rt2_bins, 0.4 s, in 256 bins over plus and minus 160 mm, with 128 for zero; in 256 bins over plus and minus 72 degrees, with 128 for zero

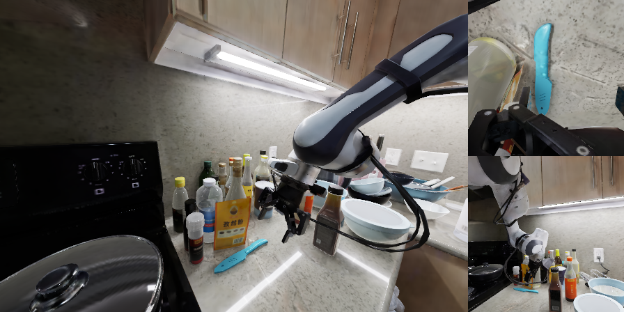R 629 89 93, 14 33 -93, -98 -5 -17, 88. Camera 378 394 393, 81 -54 -21, -55 -84 3

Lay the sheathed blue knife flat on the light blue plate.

0 150 121 106 121 135 127 128
